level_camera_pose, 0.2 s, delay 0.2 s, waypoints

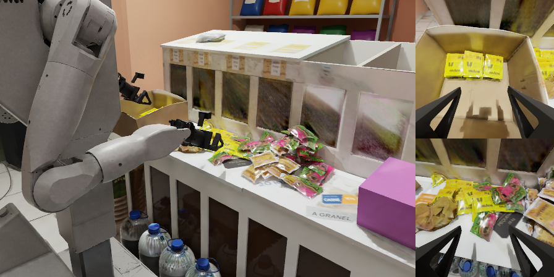R 17 443 1178, 55 45 70, 80 -4 -60, 90. L -307 362 1526, 56 62 55, 69 0 -72, 89. Camera 534, 0 34 94, 100 0 0
R504611545555545570580496440090 L423590631556562555569500428089

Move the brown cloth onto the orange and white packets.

R500608551533555577594490467089
